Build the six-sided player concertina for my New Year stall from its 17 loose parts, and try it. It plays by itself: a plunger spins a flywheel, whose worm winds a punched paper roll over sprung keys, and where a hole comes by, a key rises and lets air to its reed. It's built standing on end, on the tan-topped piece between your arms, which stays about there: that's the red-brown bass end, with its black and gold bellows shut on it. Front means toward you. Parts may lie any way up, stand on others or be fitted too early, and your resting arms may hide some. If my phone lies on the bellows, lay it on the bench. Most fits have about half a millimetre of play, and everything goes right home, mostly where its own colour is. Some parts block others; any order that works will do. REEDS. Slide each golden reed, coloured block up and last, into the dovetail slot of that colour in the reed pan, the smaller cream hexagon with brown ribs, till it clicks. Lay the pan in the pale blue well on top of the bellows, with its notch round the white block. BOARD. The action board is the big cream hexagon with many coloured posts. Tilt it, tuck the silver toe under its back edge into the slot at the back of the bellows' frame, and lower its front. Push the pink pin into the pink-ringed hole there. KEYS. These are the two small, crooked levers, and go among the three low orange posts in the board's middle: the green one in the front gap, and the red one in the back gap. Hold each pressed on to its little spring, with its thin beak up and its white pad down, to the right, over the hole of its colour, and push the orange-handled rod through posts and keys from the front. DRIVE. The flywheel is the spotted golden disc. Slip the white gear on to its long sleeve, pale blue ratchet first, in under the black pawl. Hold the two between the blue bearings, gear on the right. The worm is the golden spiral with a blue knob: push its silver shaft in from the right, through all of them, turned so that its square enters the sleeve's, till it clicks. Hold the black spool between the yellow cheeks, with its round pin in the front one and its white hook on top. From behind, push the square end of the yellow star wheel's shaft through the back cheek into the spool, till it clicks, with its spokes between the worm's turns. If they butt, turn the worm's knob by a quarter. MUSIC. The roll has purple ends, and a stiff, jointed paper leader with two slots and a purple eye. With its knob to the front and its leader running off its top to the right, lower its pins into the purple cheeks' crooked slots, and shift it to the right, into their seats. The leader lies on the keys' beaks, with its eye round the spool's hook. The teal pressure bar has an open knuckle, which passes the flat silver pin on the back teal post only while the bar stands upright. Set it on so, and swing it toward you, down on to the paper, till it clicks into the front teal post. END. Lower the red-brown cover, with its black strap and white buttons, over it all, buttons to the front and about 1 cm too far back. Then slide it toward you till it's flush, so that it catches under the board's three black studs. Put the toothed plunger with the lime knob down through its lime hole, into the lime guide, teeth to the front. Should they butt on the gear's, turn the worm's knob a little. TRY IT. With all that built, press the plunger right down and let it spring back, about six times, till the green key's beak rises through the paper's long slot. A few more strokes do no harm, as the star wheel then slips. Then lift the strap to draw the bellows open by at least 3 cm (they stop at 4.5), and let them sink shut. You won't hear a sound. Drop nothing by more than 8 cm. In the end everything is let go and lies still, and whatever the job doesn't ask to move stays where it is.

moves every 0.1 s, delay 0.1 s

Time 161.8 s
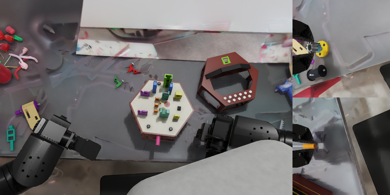C572 R553727288504599512405500530011e623623254 L424709292470593522454506411026e392615221

L489501506502504507490
L491503505501503505490
L493505504501502504490
L493505504501501503490
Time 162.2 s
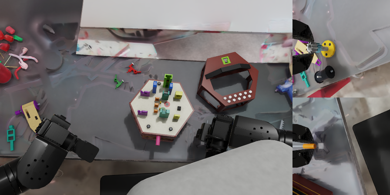C572 R553727288504599512405500530011e623623254 L420710294463589526449504414026e392616221

L495505502500501502490
L495503503501501503490
L495503503501501503490
L495504502500501502490
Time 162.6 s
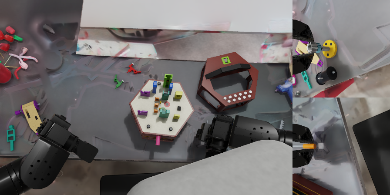C572 R553727288504599512405500530011e623623254 L418712295460588528447503415026e393617221

L495503502
L497501502
hold
hold
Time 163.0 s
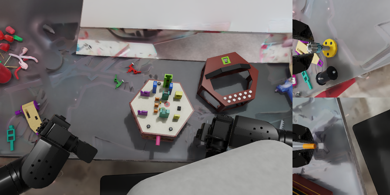C572 R553727288504599512405500530011e623623254 L417713296460587528446502416026e393618221

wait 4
L500501500
L501501501501501500490
L501503500
L500505499
L500506498
L500506499
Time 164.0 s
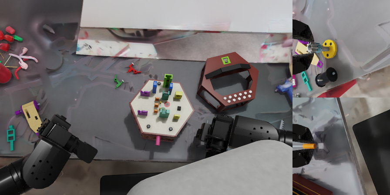C572 R553727288504599512405500530011e623623254 L417714296460587529445503416026e394618221

L500506499
L500506499
L500505498
L500505497
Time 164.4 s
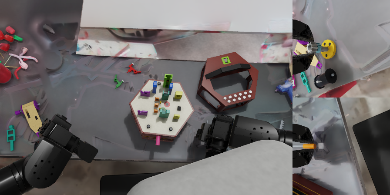C572 R553727288504599512405500530011e623623254 L417715297459586530445503416026e394619221

L500505496
L500505496
L500504496
L500504496
L500505496
L500505496
L500504496
L500504496
L500505496
L500505496
L500504496
L500500497
L500496497
L500496497
L501498499
hold
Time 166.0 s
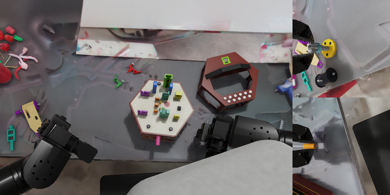C572 R553727288504599512405500530011e623623254 L417714296459586530445503416026e394619221

hold
L501501500500500501490
L501501500501499502490
L500503500
L499505499
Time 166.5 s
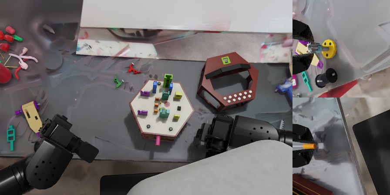C572 R553727288504599512405500530011e623623254 L417714296458586530446503416026e394619222

L499505499
L500505499
L500503500
hold
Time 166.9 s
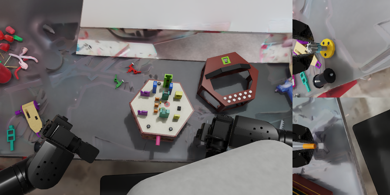C572 R553727288504599512405500530011e623623254 L417716296458586530446503416026e395620222

hold
hold
L500504500
L499507500
L500509499
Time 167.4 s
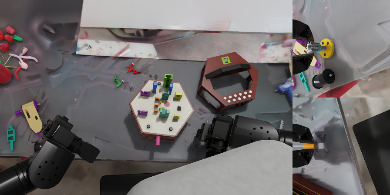C572 R553727288504599512405500530011e623623254 L417717296458586530446503416026e395621222

L500507499
L500506500
L499506500
L500506500
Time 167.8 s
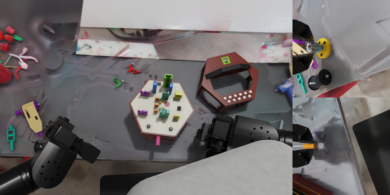C572 R553727288504599512405500530011e623623254 L417719296458586530446503416026e396623222

L500506499
L500504500
L499502500
hold
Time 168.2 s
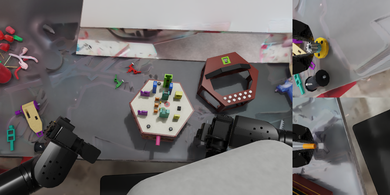C572 R553727288504599512405500530011e623623254 L417721296458586530446503416026e397624222

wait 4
L500500500500500500514
L500500499500500500510
L500500499500500500508
L501500500
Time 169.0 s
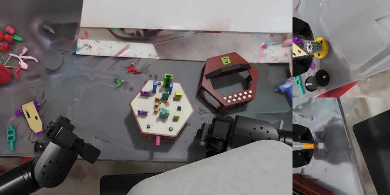C572 R553727288504599512405500530011e623623254 L417721296458586530446503416033e397624222

hold
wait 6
L506486495
L513473490
L511479493498508498500
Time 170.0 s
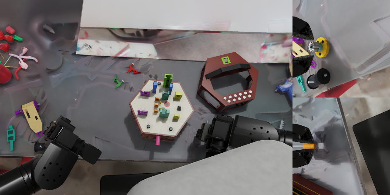C572 R553727288504599512405500530011e623623254 L419718295457585529446502416034e396622221

L504493498495515496500
L494498500494516496518
L494497503495515496518
L494498502495515497529
